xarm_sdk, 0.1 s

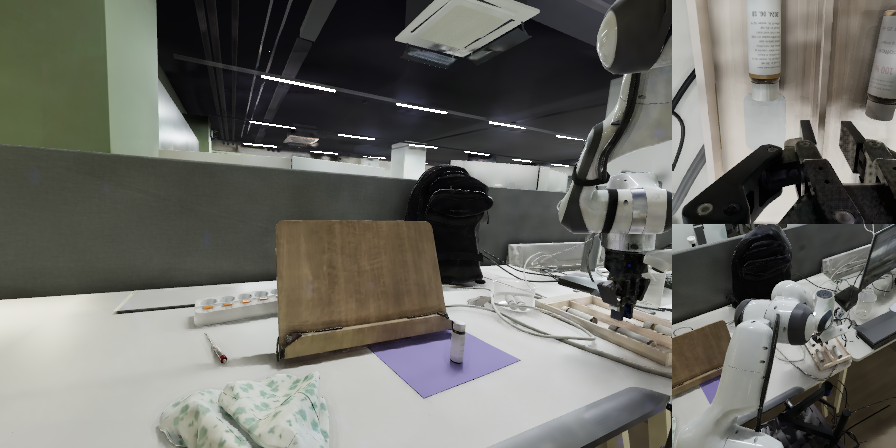R 367 -612 52, -1 -14 -99, 17 98 -14, 26. Camera 51 311 305, 92 -39 -10, -38 -92 5
arm.set_servo_cartesian([367.4, -612.3, 51.8, -172.0, 0.7, 170.2])
arm.set_gripper_position(254)

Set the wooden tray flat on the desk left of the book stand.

arm.set_servo_cartesian([373.5, -624.0, 35.1, -171.6, 0.9, 170.3])
arm.set_gripper_position(253)
